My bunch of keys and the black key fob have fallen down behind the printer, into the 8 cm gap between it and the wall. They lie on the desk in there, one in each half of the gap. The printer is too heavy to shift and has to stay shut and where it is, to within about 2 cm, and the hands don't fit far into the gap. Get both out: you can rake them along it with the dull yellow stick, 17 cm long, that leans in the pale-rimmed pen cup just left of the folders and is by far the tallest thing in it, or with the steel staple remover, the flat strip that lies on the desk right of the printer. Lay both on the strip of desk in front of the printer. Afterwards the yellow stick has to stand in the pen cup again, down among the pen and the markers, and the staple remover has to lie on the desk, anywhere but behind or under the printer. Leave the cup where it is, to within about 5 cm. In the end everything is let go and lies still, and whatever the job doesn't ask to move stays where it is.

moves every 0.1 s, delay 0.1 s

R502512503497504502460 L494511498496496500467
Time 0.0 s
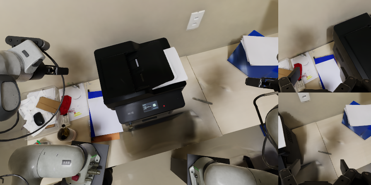C569 R604634306506586550599499488088e570590158 L407636327506588547599501486088e406591177

R504524505494508505460 L489521496493491500467
R508540510490513507460 L481535494489486500470
R510544512490516509465 L479540493487483500480
R510547512489516509475 L477543491485481500489
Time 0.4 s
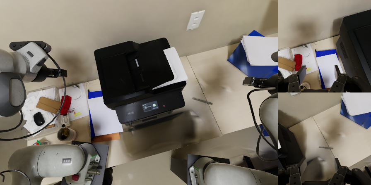C569 R606646308505591540596506474061e570583166 L402646324501593537600499501062e410587181

R509545512490515510484 L478541491486480500500
R509544511490515511494 L478539490487480500500
R510545511490516511500 L478540488487480499500
R511545511491516512500 L479540488487480499500
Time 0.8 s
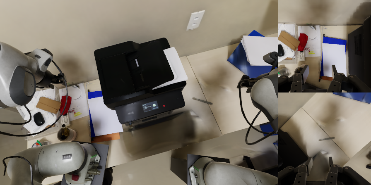C569 R610668312497597523584515448040e574569189 L392666319494599513594501534055e417576195

R509545512491515512500 L479539488488480500500
R509544511492515512500 L479537489489480500500
R509544511492515512500 L479538488489480499500
R509544510492515513500 L479538487489480499500
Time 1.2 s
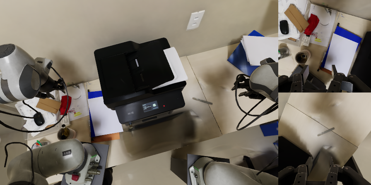C569 R613687315484598513566520428040e581564213 L383683313495600494580508559055e418568213

R510545510492515513500 L480537487489480500500
R509544511493514513500 L481536486489479500500
R508544511494514514500 L481537486490479499500
R508544510494515514500 L480537486490480499500
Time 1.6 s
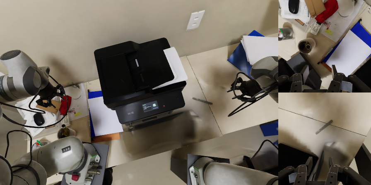C569 R617704318470595507547522414040e588566235 L377696307500598479561517577055e414564230

R510544509494515514500 L481537485490480499500
R509544509494515514500 L481536484490479500500
R509544510494515514500 L481537484491479500500
R509545510495515514500 L482538483491480500500
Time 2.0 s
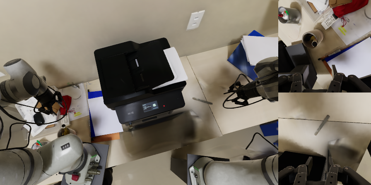C569 R621725321451587508518519403040e598578260 L369714299511593465532530590055e401565252

R509546510495515514500 L483538482491480499500
R509546509495515515500 L485538482492482500500
R509545510495515515500 L486538482493483500500
R508547510496515514500 L492530487496489500500
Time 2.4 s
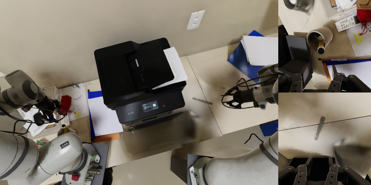C569 R623742323438577513495513401040e609593273 L363728291521588458509540591055e390570265

R507547510496515513500 L495522491498494499500
R505546509496514513500 L499508498
R505545509496513512500
R502535508498508508500
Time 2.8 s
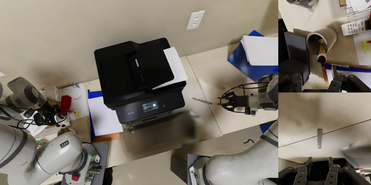C569 R626761326428565523472503404040e621613280 L362735288525587458502543590055e384575271

R499525506499504504500
R498509505
R500502503
hold
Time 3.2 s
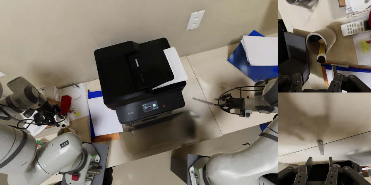C569 R625770328426562526467499406040e626623281 L361735288525587458502543590055e384575271

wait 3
R497507501 L501509496
R493514503 L502519492
R491521504 L502528489
R492523505 L500529488
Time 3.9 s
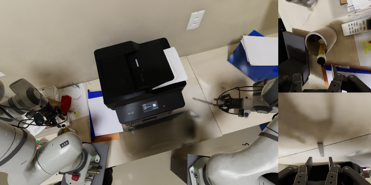C569 R623774328426562526467499406041e626626282 L363741285526587457502543590055e381577274

R497518504 L499523490
R499515502 L499519491
R500511501 L499510495500501501460
R500508501 L498504499500501501460
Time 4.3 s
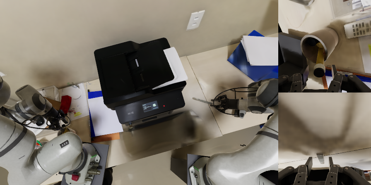C569 R622780329426562526467499406041e626632283 L363749282525587458503543590052e378581279

R500503501501501500460 L498500501500500501460
R500500501501501500460 L498500500500500501460
R499500500500500500463 L499500499500500500467
R499501499500500500473 L499500499500500500474
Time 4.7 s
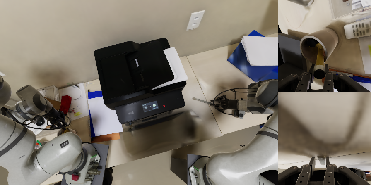C569 R622781329426561527466500406018e627633283 L363749282525587458502543590026e377582279

R499501499500500500483 L499500499500500500474
R499501499500500500485 L499500499500500500474
R499501499500500500485
R499501499500500500485
hold
R500492499 L499487506
R500482499 L499474512
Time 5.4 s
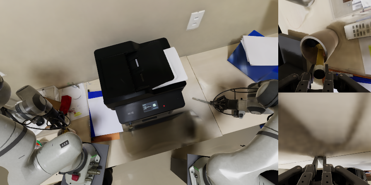C569 R622781329426561527466500406015e627631283 L363748282525587458502543590026e379580277

R496477506502498499490 L499458519
R492479512504496499490 L500453521
R481486525509492498490 L500453521
R474487534514489496490 L500453520
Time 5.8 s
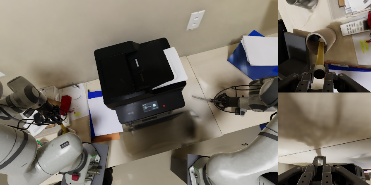C569 R620773333425561527470505405015e625626283 L362732289524587458503543590026e386573270

R472486542516488496490 L501462517
R471487543516488496490 L501471514
R471490542516489496490 L504486518500495499490
R471491542517489496490 L507493525500491499490
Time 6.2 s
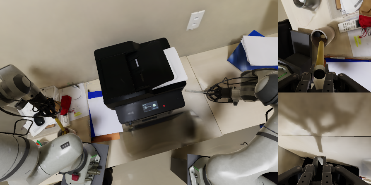C569 R606768351424560527491532406015e620625286 L361717297525587459500543590026e391569264

R470491542517489496490 L512502538500485498490
R470491542516489496490 L516509546500481498490
R470490541517489496490 L517514550500478497490
R469489541517488496490 L517515548500478497490
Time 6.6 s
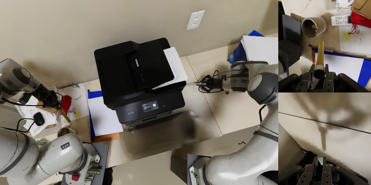C569 R593764368423558528510554417015e615627289 L367720314537587467477543587026e389573270

R470489541517489496490 L516516548501478497490
R469490540517489496490 L517517548501478497490
R468489540517489496490 L518518547501478497490
R468488539517489497490 L518518547501478497490
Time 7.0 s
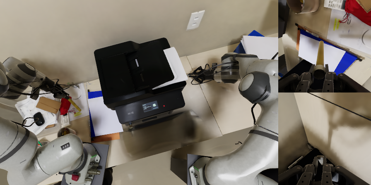C569 R581760382422556530525570433015e610630292 L373726330548585480455544578026e385578279

R470488537517489497490 L518517547501477497490
R472489534516490497490 L519517547501478497490
R480492525512493497490 L519517548501478497490
R486494517508495498490 L520517548500478497490
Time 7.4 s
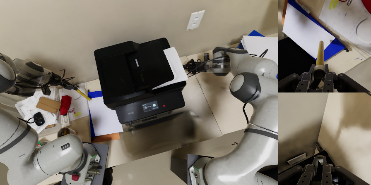C569 R569756396421553531537582456015e605635295 L380733349555584498434545560026e383585286

R495497507504498500490 L519516546500479496490
R500498503 L517514543501481497490
L512509533501486498490
R499497500 L509506523500490498490
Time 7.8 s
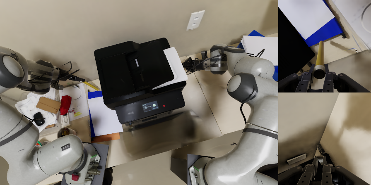C569 R566755399421552532539583461015e604637296 L387739366557581514421548539026e382591293

R498497501 L505502512500495499490
L501501505
hold
L502499501
